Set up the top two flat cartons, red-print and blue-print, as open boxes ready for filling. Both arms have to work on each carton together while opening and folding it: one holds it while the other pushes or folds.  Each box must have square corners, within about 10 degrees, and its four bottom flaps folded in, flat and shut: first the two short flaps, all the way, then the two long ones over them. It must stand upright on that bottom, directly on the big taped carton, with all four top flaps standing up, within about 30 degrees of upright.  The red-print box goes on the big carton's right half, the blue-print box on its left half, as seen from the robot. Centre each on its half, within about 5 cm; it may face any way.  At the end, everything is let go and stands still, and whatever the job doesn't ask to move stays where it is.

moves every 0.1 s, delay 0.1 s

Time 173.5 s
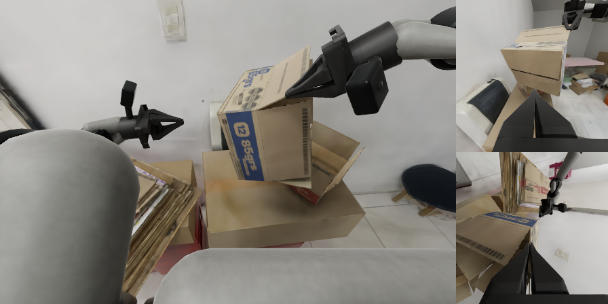C545 R519542326426564522440423521002e611503250 L467569348598499521521503402000e408530260

R476505501499504497499 L477497496499496500500
R471509504498506497499 L472495496499494499500
R464512503497507495499 L464494496499493500500
R474507498498503497499e489492516 L476496497499495500500
R477509498499504497499e487489514 L476496497499495500500
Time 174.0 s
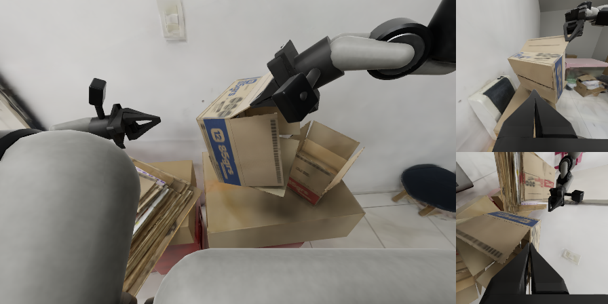C545 R507548326433570525437428530002e609504259 L455566347596499528528502404000e409524256

R473510504500508496499 L471494495499495499500
R468512506499510496499 L463493495499493500500
R473520495497509496499 L462492496499493500500
R482523493497510497499e481490517 L463492495500493500500
R488523494498511497499e480487513 L464492496500493500500
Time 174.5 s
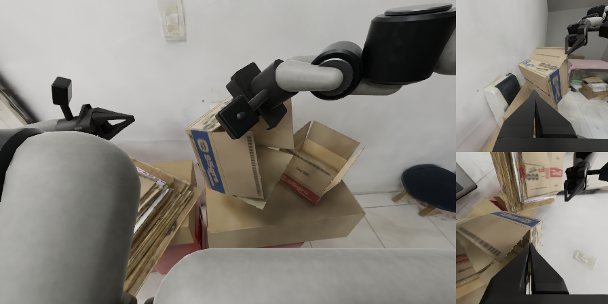C545 R498558327444576533439435545002e602502269 L439564344593499537537501407000e409519254

R496522495500513497499 L479496497499496500500
R503525494500515498499 L493498499
R504525489498511499499
R506524489499510499499e488494507
R511526491500513499499e486494509
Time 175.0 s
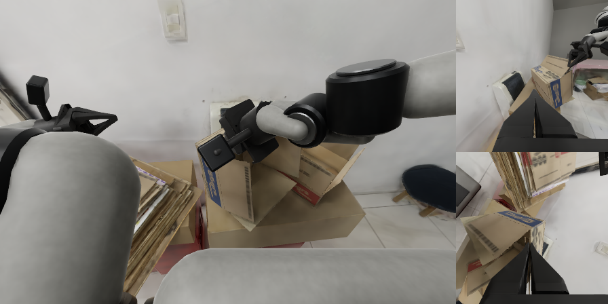C545 R499572324455578543449438559002e596501275 L434563343592500540540501408000e410517253

R512526491499512498499
R506523497499509499499
R505531498497508499499
R505530498496506498499e486507519
R501527508496503497499e483504518
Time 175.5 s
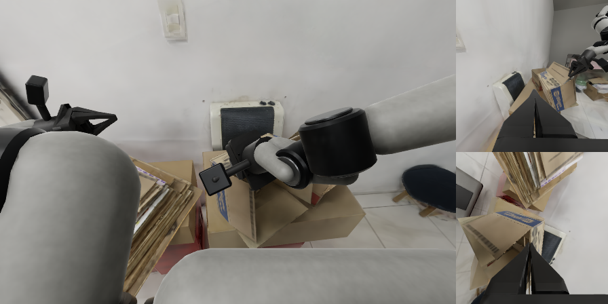C545 R504589322467583545457444571002e589504284 L433563344592499540540501408000e410517253

R496525518497500497499
R487518525496499498499
R481512527495499498499
R483503520497499499499
R484504519496500498499
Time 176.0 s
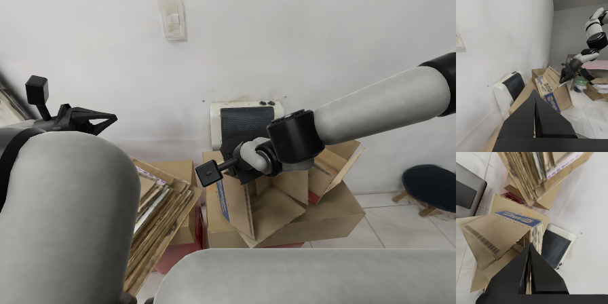C545 R499595333470586542456448573002e582507292 L433563344592499540540501408000e410517253

R482506523494500497499
R484503521496500499499
R485506518495499498499
R482508521493499497499
R486507519494500497499
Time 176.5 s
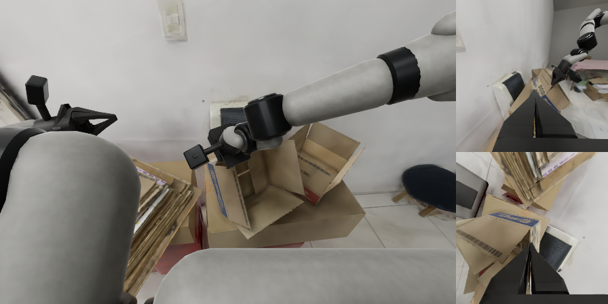C545 R492597345474590535454457577002e574510298 L433563344592499540540501408000e410517253

R485509516494499497499
R482511521493499496499
R487511517494500497499
R486512515494499497499
R482515518492498496499
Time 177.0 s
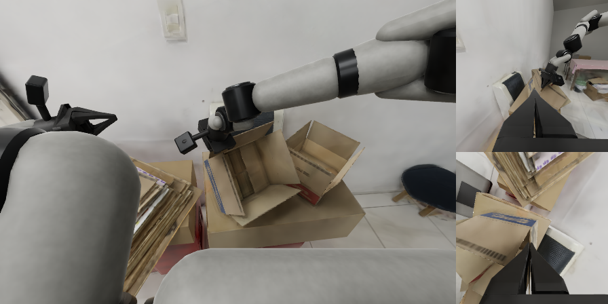C545 R485602356480594526451467581002e562516304 L433563344592499540540501408000e410517253

R487515515493500497499
R485515512493499497499
R483519516491499496499
R488518512493500497499
R487519510493499497499
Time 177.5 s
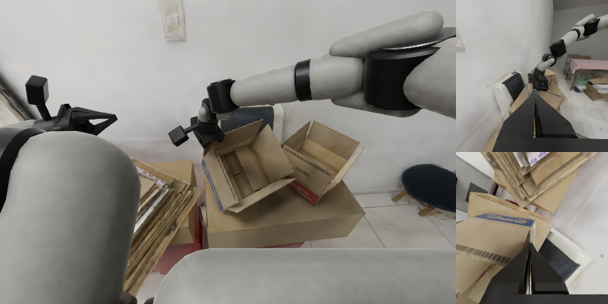C545 R480609366485597518451477584002e551523307 L433563343592499540540501408000e410517252

R484521511492498496499
R488519511493500497499
R488516505494499498499
R490514505495499498499
R491514505495499498499
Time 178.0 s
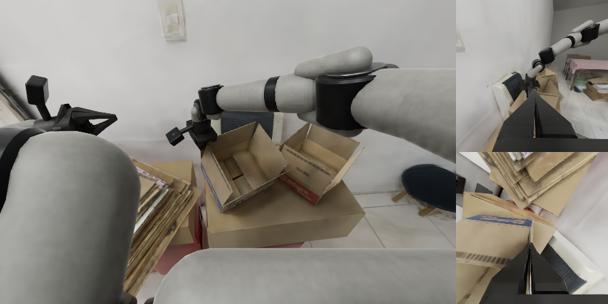C545 R475617372491599508449488585002e539531308 L433563343592499540540501408000e410517252

R493509502496499499499
R494508501497499499499
R496507501497500499499
R496507501497500499499
R496506500
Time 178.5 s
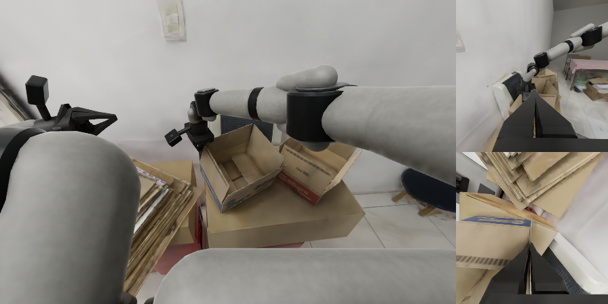C545 R473621374493600504448493585002e530536307 L433563343592499540540501408000e410517252

R496505500
R497504500498499499499
R497504501
R496505500498500499499e495507501
R496504498e503508504
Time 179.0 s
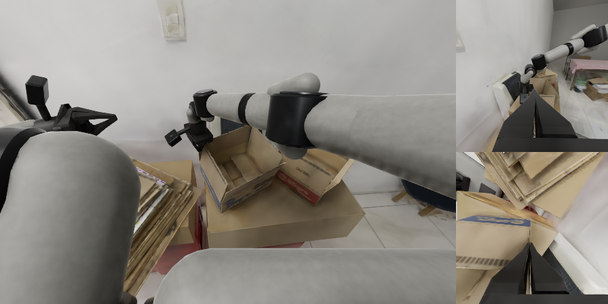C545 R473623376494600502448495585002e524538305 L433563343592499540540501408000e410517252

R499503497
R501502498
R502502499
R503501500
R503501500
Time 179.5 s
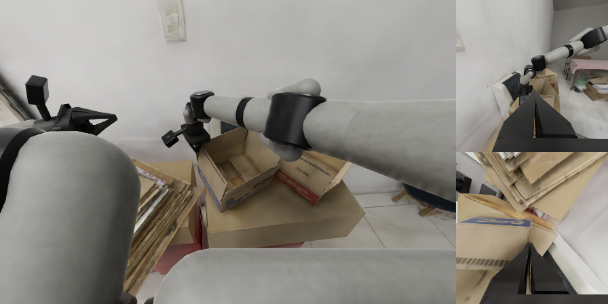C545 R471623375494600502447495585002e524539306 L433563343592499540540501408000e410517252

R503502500
R502501499
hold
hold
hold
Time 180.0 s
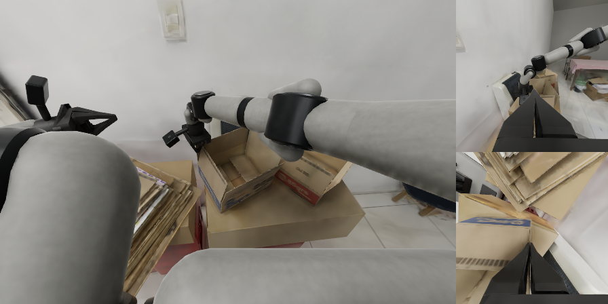C545 R471623375494600502448496585002e525539306 L433563343592499540540501408000e410517252

hold
R497501498
R495503497
R493504495
R492505494e503508502
R494504495499499501514e504507502
R495504495498499501513
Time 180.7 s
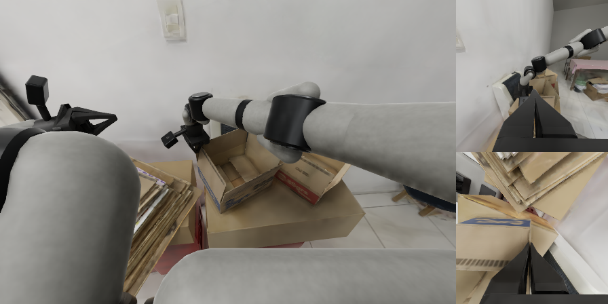C545 R468624374494600502447495585003e525540306 L433563343592499540540501408000e410517252

R501503499499500500511
hold
R499499499
R499498500
R498498499
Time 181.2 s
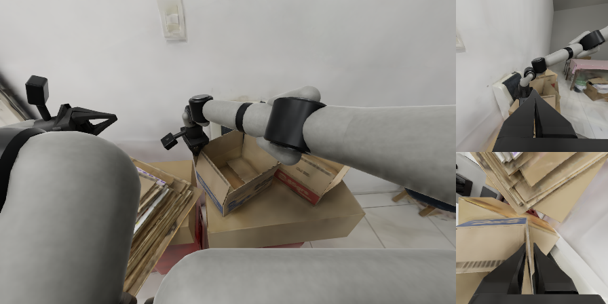C545 R470625374494600501448496585013e526541306 L433563343592499540540501408000e410518253

R500484500 L505502507503504506500
R501469500 L511506513505509513500
R504458504 L512508518505510517500
R509456507502502499500e524480506 L511510518504509516500
R509473506502503499500e517489505 L505506512503505509500
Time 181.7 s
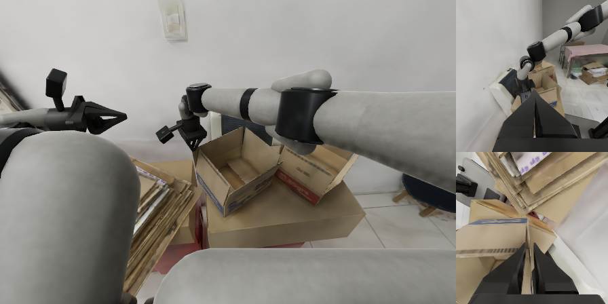C545 R469613372494600499447497585013e531536307 L439566348595516527525513404000e409522256

R519483505502506500513 L504503511503504507500
R530485503501510500513 L504506511503505510500
R538481506501512499508 L506504513504506511500
R540480509503512499500 L507504513504506510500
R538483506502512500500 L507505513504506511500
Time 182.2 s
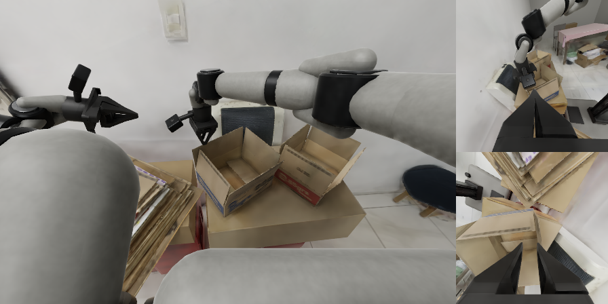C545 R482606371495600498459499591025e543530309 L442568353594529518512521403000e408528260

R538484504502512500500 L507505512504507511500
R526488506502508499500 L504502508502504507500
R526489506502508499525 L504503509502504506500
R530489503502510500525 L505506510503506509500
R537487502502512500516 L508504512504507511500
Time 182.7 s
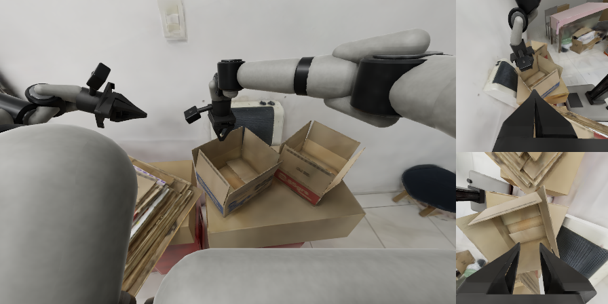C545 R495602371494600498473500596048e555526309 L446571357590543510498527404000e409533265

R529490506502509499500 L505502509503504507500
R528493505502508499521 L505502509503503506522
R531495502502510499521 L506506510503505509522
R536495501501512499513 L510506511503507511518
R529495505502509499500 L506501509503504507500
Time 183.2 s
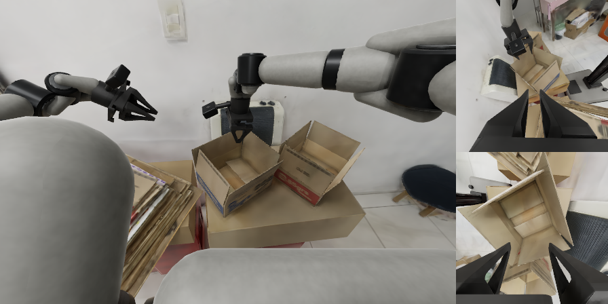C545 R512600371496600499491501600069e566523307 L451574361582557502482530406021e411537271

R528497504502509499521e518499495 L507502509503503506524
R531497501502510500521 L508507510503505509524
R536499501501512500513 L513507511504506511514
R529499504501509499500 L508502508503504506500e506497510
R528498503501509499500 L509503507502504506524
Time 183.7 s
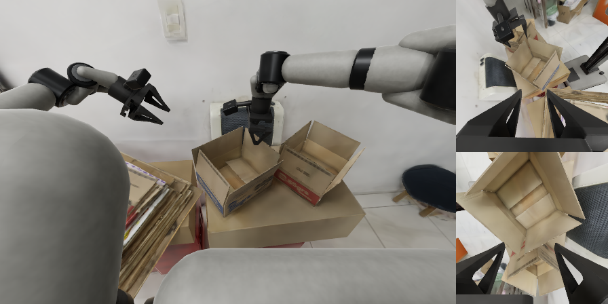C545 R526600371497600499505501600089e574522304 L456577364574567498470531410044e413540276

R532498502501510500500 L511507509503505509524
R537499501501512500500 L517509509504507511514
R529499503502509499500 L512506506502504506500
R526499501502509499500 L513507505502504507524
R530498500501510500500 L516512505502506510524e510494512
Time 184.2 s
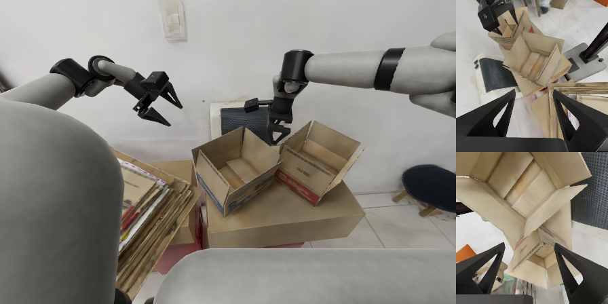C545 R540600371497600500521501598089e582521301 L462581368563578495457529415082e417539282

R536499500500512500500 L522512507503508511514e512494515
R529498503501509499500 L514503508504504506500
R528499502501509499500 L514503508504504506500
R533498502501511499500 L518510507504505509500
R539499501501513499500 L526514506504507510500
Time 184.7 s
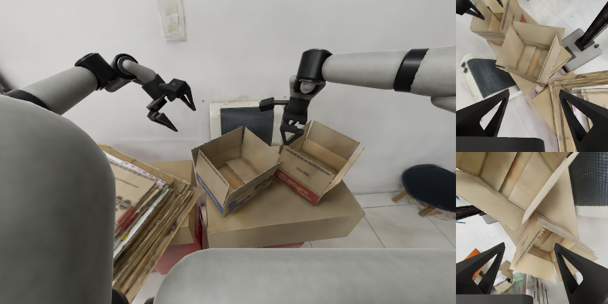C545 R551600371497600499534502594089e586521298 L469585370551586493445526420089e421538287

R531499502502510499500 L518508504502505506500e510493510
R529499502501510499500 L517506506503504506500e512491511
R533499501501511499500 L518507509505505508500
R539499501501513499500 L524509509505507510500
R530499501501509499500 L518508505502504506500
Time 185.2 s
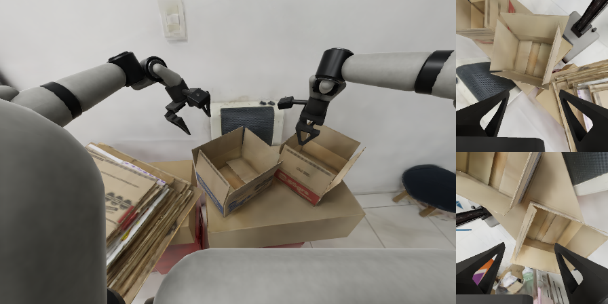C545 R567601371497600499549502587089e591521295 L480591372537593493433521429089e427537292

R530499501501509499500 L516509505502504506500
R533498501501511499500 L516512507503505509500e517492512
R540499502500513498500 L523515507503507511500e522492516
R531499501500509498500 L518505506503504506500
R528499500500509499500e508505496 L518503507504504506500
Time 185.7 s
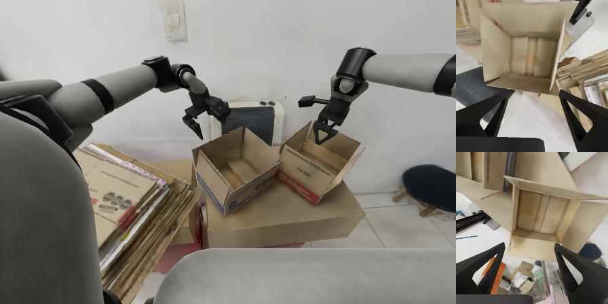C545 R583601371498600499563502577089e594522293 L490596373524597492424514437089e435537298

R530498500501510499500e508505496 L516508508504504509500
R535500498500511499500 L522513505503506509500
R529501498500509499500 L518510504502505506500e520494510
R517499499500505499500 L512507505502504506500e519490509
R505498500 L512503507503503506500
